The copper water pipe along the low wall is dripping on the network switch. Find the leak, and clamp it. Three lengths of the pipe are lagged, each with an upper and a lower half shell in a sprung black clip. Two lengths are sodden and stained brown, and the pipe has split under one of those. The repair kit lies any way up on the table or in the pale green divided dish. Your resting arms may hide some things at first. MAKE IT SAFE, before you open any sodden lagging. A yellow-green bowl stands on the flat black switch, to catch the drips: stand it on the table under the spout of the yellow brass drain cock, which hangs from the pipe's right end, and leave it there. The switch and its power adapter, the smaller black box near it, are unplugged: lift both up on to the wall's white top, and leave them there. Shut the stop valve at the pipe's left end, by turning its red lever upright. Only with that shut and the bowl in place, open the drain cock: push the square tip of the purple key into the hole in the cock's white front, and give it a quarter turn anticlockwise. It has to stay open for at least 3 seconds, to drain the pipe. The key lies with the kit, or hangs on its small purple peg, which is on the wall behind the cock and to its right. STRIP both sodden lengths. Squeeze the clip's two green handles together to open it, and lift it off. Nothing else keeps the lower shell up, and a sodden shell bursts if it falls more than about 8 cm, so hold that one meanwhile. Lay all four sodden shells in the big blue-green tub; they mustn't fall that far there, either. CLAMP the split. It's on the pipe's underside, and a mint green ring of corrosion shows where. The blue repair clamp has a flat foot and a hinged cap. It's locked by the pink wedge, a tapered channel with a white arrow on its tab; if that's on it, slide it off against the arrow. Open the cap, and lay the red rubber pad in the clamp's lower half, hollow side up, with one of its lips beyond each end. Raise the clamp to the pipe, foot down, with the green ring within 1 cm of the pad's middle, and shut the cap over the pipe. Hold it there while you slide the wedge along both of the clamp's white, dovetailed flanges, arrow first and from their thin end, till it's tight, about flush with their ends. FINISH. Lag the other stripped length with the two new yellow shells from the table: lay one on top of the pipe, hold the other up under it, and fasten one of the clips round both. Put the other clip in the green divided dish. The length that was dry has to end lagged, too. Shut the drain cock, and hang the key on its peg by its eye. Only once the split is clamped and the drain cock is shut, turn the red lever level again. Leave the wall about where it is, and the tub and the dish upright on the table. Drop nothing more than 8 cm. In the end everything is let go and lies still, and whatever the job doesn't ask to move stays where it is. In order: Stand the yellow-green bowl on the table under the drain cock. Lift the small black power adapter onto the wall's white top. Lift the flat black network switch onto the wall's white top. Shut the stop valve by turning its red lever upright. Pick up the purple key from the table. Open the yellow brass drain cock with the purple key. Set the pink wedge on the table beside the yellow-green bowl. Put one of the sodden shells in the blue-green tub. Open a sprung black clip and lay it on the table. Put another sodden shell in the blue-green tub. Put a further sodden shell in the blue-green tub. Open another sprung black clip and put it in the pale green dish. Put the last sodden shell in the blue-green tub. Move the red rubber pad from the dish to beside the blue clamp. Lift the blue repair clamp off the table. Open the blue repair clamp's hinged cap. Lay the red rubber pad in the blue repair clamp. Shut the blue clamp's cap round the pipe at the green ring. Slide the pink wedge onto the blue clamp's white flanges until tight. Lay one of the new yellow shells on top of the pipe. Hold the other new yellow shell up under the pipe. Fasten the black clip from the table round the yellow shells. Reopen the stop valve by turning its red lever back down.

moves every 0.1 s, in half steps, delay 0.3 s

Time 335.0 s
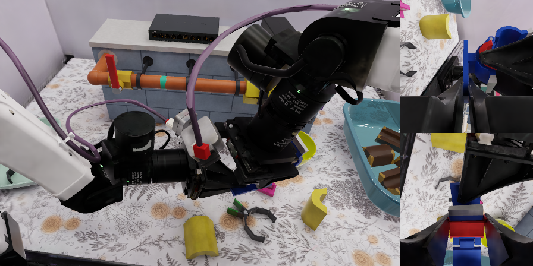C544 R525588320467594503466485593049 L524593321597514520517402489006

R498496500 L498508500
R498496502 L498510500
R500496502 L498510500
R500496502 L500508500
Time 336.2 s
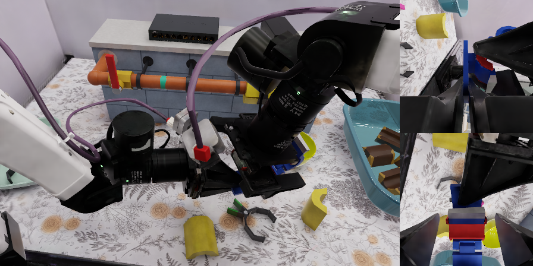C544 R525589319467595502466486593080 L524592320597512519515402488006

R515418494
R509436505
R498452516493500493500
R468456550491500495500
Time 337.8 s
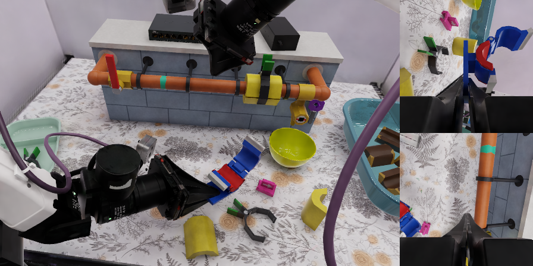C544 R506562360440575527502468595000 L511604324578531554526405517006

R438472610511522541500 L411536569485442512494
R446506589505512526500 L413530568487452510494
R454532572500506514500 L413526566489460509494
R469528548499504508500 L413524566491466509494
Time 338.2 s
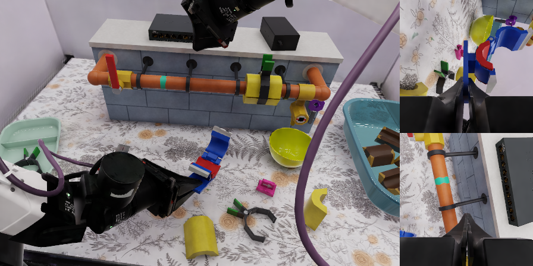C544 R498558377430558542526467591000 L502608332557539572521408533006

R480510533499504508500 L415518566493470507494
R488488519503502508500 L440496573498476502494
R490474517505502509500 L463476583506480497494
R490478517505502509500 L487474578510482499494
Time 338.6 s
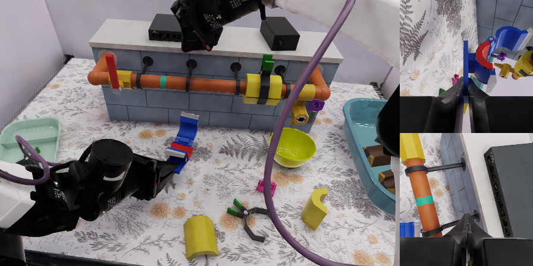C544 R493565385430557543531470590000 L490609343540542581513410540006

R490482515505502507500 L503470580514484498494
R492488515503502508500 L517470575516486496494
R493494511 L517470575518486496494
R497502506 L513470557518488496494
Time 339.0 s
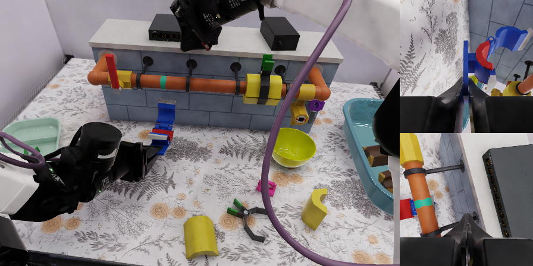C544 R493564386429555544531469590000 L482609354529543586508410543006

R498506502 L509470541516492496494
L503472528512494497494
L501478524510494499494
L499482522508494501494
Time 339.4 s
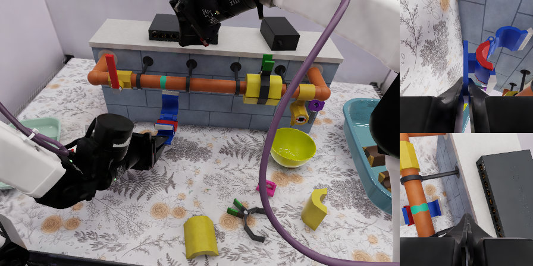C544 R492562388428552545533469589000 L484608361526540588505408540006

L501484522508494501494
L500486518506496501494
L499492512
L498498504
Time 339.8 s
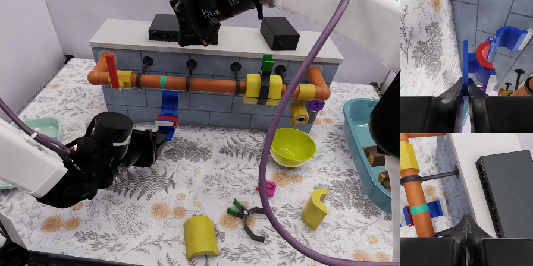C544 R491562388428552545533469589000 L484606362525537589504407537006

hold
hold
L502504498
hold
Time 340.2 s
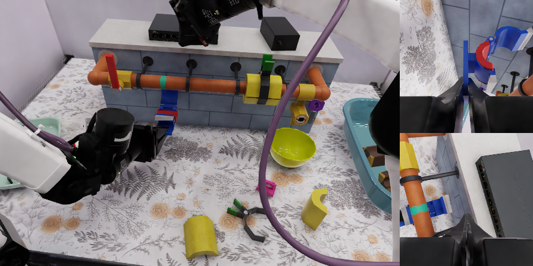C544 R491562388428552545533469589000 L484605365524535591503406535006

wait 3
L495492493508504501494
L486484487516508502494
L485468494525506503494
L484462500527504503494
L495448507528504501494
L499444506526502497494
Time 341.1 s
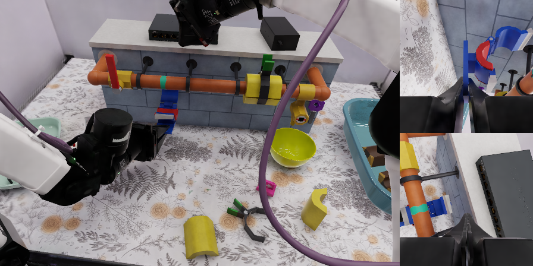C544 R492563388428552545533469589000 L483603365524531592505405531006

L498450504522502497494
L501452506520502496494
L501446508521500494494
L505438511523500491494
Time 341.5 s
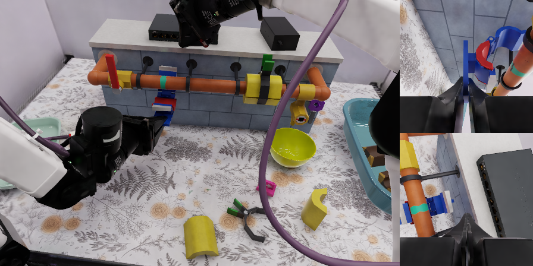C544 R492563388428553545533470589000 L483597366525520595505402519006

L507436511523502489494
L507438511521502492494
L503458506515500494494
L498474504510500497494
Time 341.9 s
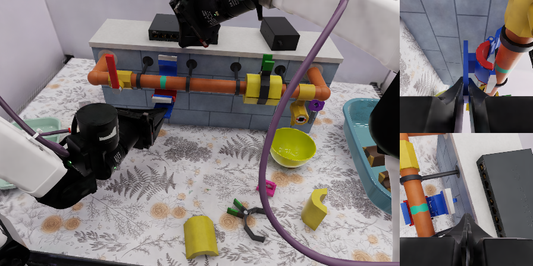C544 R492563388428553545533470589000 L484591367526511596503401511006

L500476502509500495494
L500476502507500495494
L500476502507500493494
L500476502507500493494
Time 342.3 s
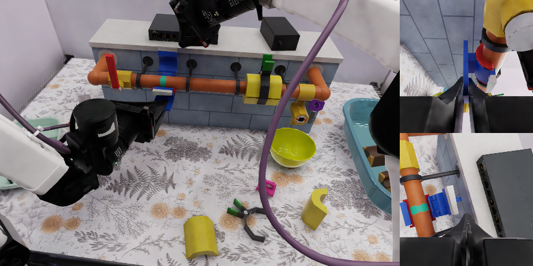C544 R492563388428553545533470589000 L484588368525507596502400507006

L500476502507500493494
L500476502507500493494
L500476502507500493494
L500476502507500493494
L500478502507500493494
L500478502507500493494
L500478502507500493494
L500478502507500495494
L500478502507500493494
L500478502507500493494
R486532498498500496500 L500478502507500493494
R471566495493498495500 L500478502507500493494
R469554490498498496500 L500478502507500493494
R464524488504500500500 L500478502507500493494
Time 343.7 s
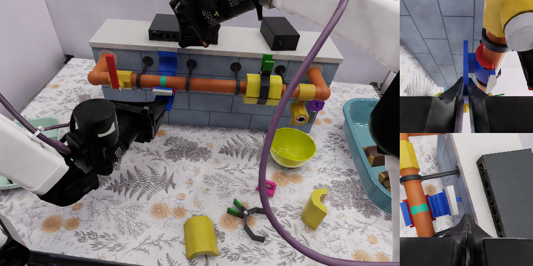C544 R492563388428553545533470589000 L484588368525507596503400506006

R469488473506500503500 L500478502507500493494
R470468447507498505500 L500478500507502493494
R471468425505496506500 L500478500507502493494
R471474409501496506500 L500478500507500495494
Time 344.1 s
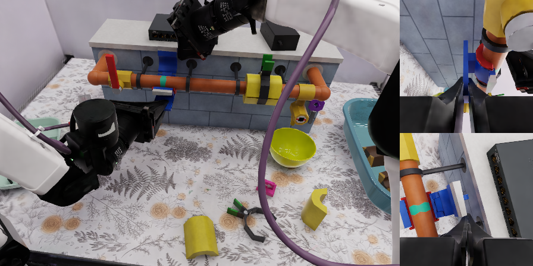C544 R491570387430556544533470590000 L484588368525507597503400506006

R472494413501496506500 L500478500507500495494
R477514426501498506500 L500478500507500493494
R488526451503502506500 L500478500507500493494
R495524470505506507500 L500478500507500493494
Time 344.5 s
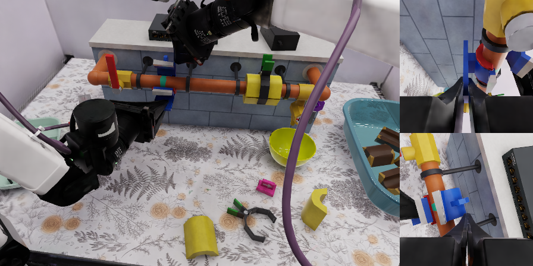C544 R489568377429555544531469590000 L484588368525507596503400506006

R494520485507508507500 L500478500507500493494
R491522491507506507500 L500478500507500493494
R488518503503506506500 L500478500505500493494
R487516514 L500478500507500493494
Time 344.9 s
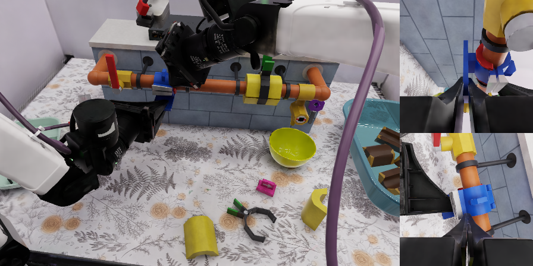C544 R488575367428556542530470591000 L484588368525507596503400506006

R485516514 L500478500507500493494
R487516512 L500478500507500493494
R487516512 L500478500505500493494
R487516512 L500478500507500493494
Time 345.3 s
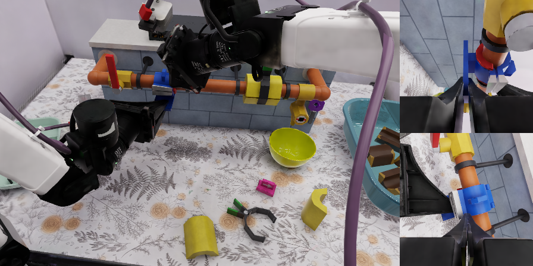C544 R488575367428552545532468589000 L484588368525507596503400506006

R487516512 L500480500505500493494
R487516512 L500480500507500493494
R489516509 L500480500506500495494
R493516509 L500480500506500495494
R501518508 L500480500507500495494
R507518507499504494500 L500480500506500495494
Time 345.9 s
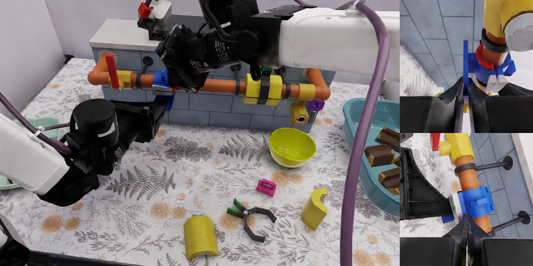C544 R486574367427551544532469589000 L484588368525507596503400506006

R507518505499504494500 L500480500506500495494
R507518505499504494500 L500480500506500495494
R507518505499504494500 L500480500506500495494
R507518505499504494500 L500480500506500495494
R507518505499504494500 L500480500506500495494
R509518507499504494500 L500480502507500495494
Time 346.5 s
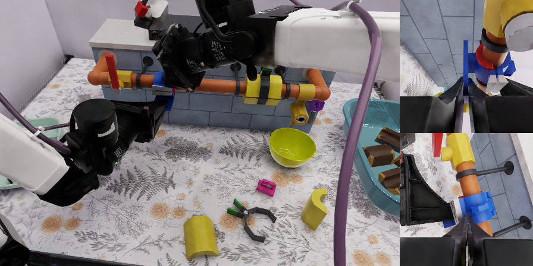C544 R485574367426551544532469590000 L484588368525507596503400506006

R509518505499504494500 L500480502507500493494
R509518505499504494500 L500480502507500493494
R517500494497502492500 L500480502507500493494
R528484485493500493500 L500482502507500493494
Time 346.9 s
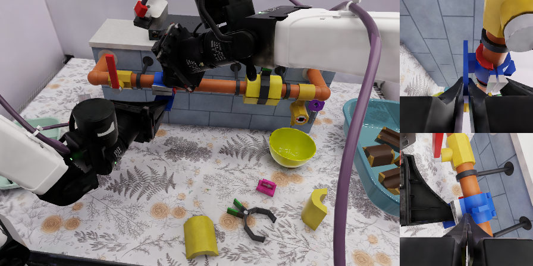C544 R485574367426550544532469590000 L484588368526507596503400507006

R543474471496496486500 L500480502507500493494
R555464455498490480500 L500480502507500493494
R599464416507474453500 L500480502507500493494
R641462379512458430500 L500480502507500493494
R661476361516444416540 L500480502507500495494
R661486363522434413540 L500480502507500495494
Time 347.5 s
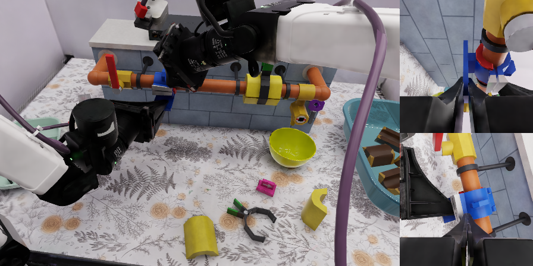C544 R488575366429556543529468590000 L484588368526507596503400507006

R646532387521434417540 L500480502507500493494
R632582402516434416520 L500480502507500493494
R608602425513440420516 L500480502507500493494
R589592450516442430508 L500480502507500495494
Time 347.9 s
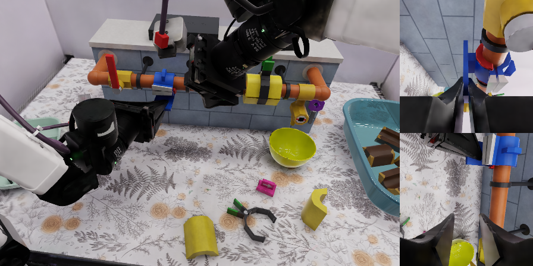C544 R507573351445577534496458591039 L484588368526507596503400507006

R573564467521444437500 L500480500507500495494
R568552476523446441500 L500480500507500495494
R562542479524446443500 L500480502507500493494
R560538479522448445500 L500480502507500493494
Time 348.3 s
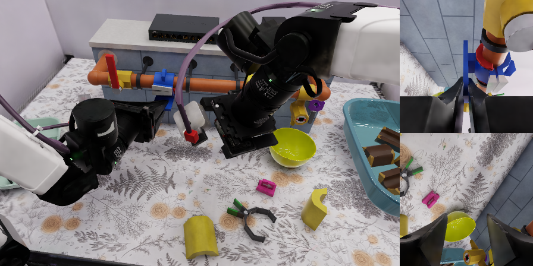C544 R521589341469592524461464585057 L484588368526507596503400507006

R558534483522450445500 L500480502507500493494
R559534485522450445500 L500480502507500493494
R555534488520452445500 L500480500507500493494
R555536490520454447500 L500480502507500493494
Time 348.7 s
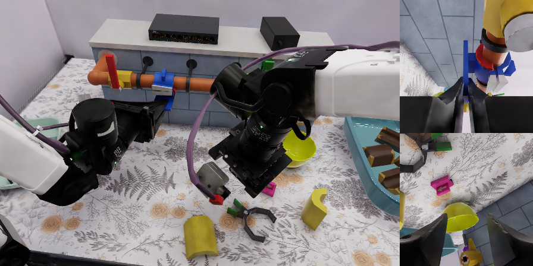C544 R531601337492597524432477570057 L484588368526507596503400507006

R540536495516466462500 L500480500507500495494
R526538501513476476500 L500480500507500495494
R511520505509486489500 L500480502507500493494
R504506504507490495500 L500480502507500493494
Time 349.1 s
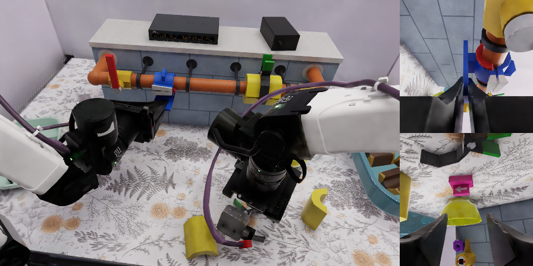C544 R539611334514594531413497549057 L484588368526507596503400507006

R502492500504492498500 L500480500507500493494
R506490495502494498500 L500480500507500493494
R509492491500494496500 L500480502507500493494
R509492491500494496500 L500480502507500495494
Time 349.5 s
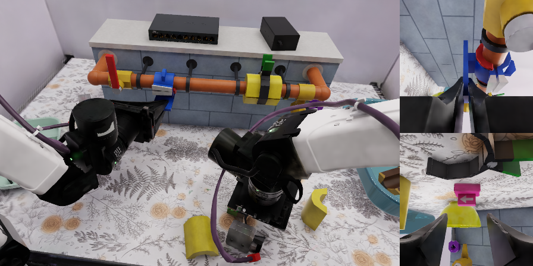C544 R541616335518592536410501544057 L484588368526507596503400507006

R509492491 L500480500507500495494
R507492491 L500480500507500493494
R506490495 L500480502507500493494
R504494498 L500480502507500493494
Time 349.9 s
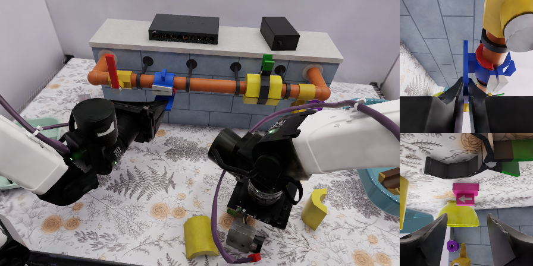C544 R541616335518591536410501543057 L484588368526507596503400507006

R504500498 L500480500507500493494
R504502498 L500480500507500495494
R504502498 L500480500507500495494
L500480500507500493494
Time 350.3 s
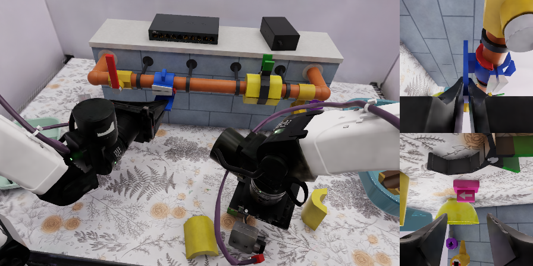C544 R541615335517591538409500541057 L484588368526507596503400507006

L500480500507500493494
L500480500507500493494
L500480502507500493494
R505516511 L500480500507500495494
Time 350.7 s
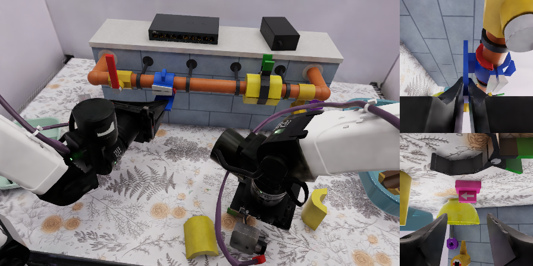C544 R542615334518591537409502541057 L484588368526507596503400507006

R510530521500504500500 L500480500507500495494
R513542525 L500480500507500493494
R505548530498502502500 L500480502507500493494
R499548526 L500480500507500493494
R495544527501500506500 L500480500507500495494
R490530521503498506500 L500480500507500493494
R488516517505498506500 L500480502507500493494
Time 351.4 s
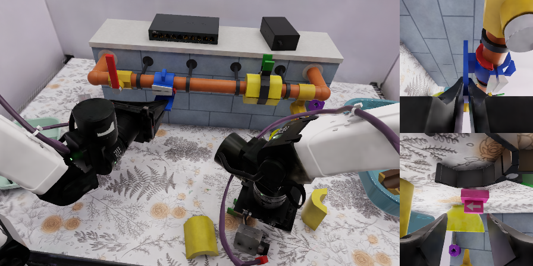C544 R544620335521591535410504542057 L484588368526507596503400507006

R485506514505498506500 L500480500507500493494
R489504511 L500480500507500495494
R493506509 L500480500507500495494
R495506507 L500480500507500493494
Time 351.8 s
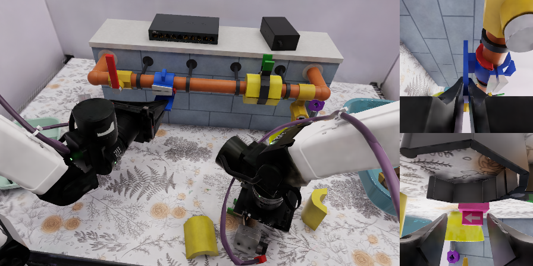C544 R545624338520591536409504542057 L484588368526507596503400507006

R495506507 L500480500507500493494
R495506507 L500480502507500493494
R497506506 L500480500507500493494
R496506504 L500480500507500495494
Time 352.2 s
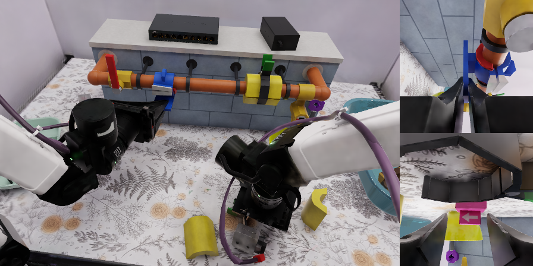C544 R544624338519591537409502542057 L484588368526507596503400507006

R498504502 L500480500507500495494
L500480500507500493494
L500480500507500493494
L500480502507500493494
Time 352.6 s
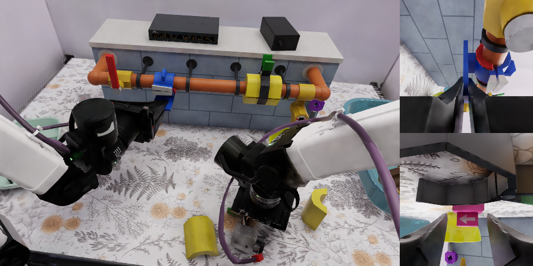C544 R543624339519591537409502541057 L484588368526507596503400507006

L500480500507500493494
R502500500498500500460 L500480500507500495494
R502500498498500500460 L500480500507500495494
R500500498498500500460 L500480500507500493494
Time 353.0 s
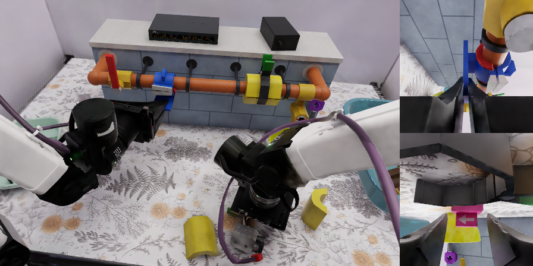C544 R543625339519591538409501541057 L484588368526507596503400507006

R500500496498500500473 L500480500507500493494
R500500496498500500473 L500480500507500493494
R500500496498500500473 L500480500507500493494
L500480500507500495494
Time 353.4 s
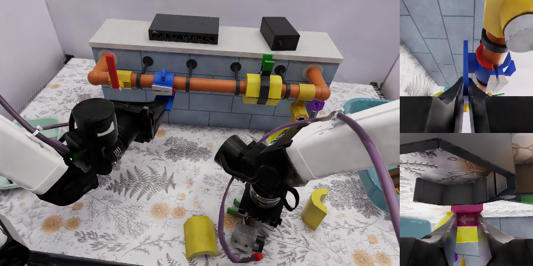C544 R543625339519591538409501542027 L484588368526507596503400507006

L500480500507500495494
L500480500507500493494
L500480500507500493494
L500480500507500493494
L500480500507500493494
L500480500507500495494
L500480500507500495494
L500480500507500493494
L500480500507500493494
L500480500507500493494
L500480500507500493494
L500480502507500495494
R495458507502500502490 L500480500507500495494
R489418511504500504490 L500480500507500493494
R491396513511512511490 L500480500507500493494
R496390517520526518490 L500480500507498493494
R511406511529550527490 L500480500507500495494
